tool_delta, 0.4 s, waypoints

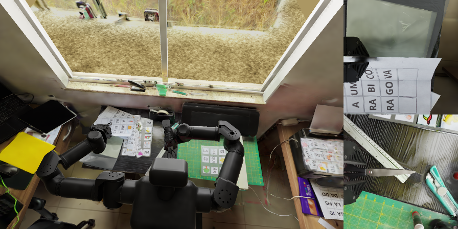R 1 1223 432, -1 100 1, 98 1 18, 31. L -436 1217 530, -1 98 21, 1 -21 98, 9. Camera 1310, 1 87 50, 100 -1 0

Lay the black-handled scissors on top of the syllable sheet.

R464618418506519505469 L443497414462478526491
